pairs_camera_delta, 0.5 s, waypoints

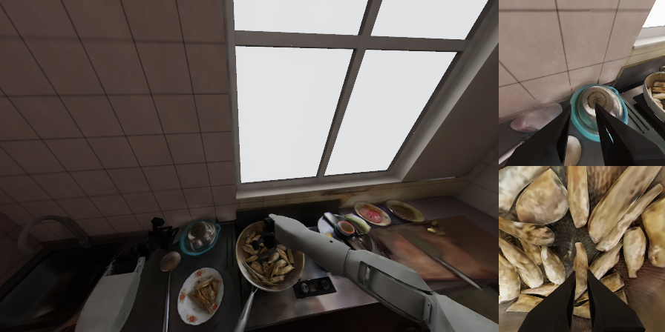R 105 467 804, -5 86 50, -47 -46 75, 17. L -373 311 687, 24 -14 96, 97 12 -22, 39. Base. Camera 870, 0 -86 -51

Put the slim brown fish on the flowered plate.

R: position x=-76 y=-40 z=-78 rotation rx=+0.4 ry=+0.1 rz=+0.5 grip=-3 | L: position x=+0 y=+0 z=+0 grip=+1 | base forward=+0 left=+0 turn_left=+0.0
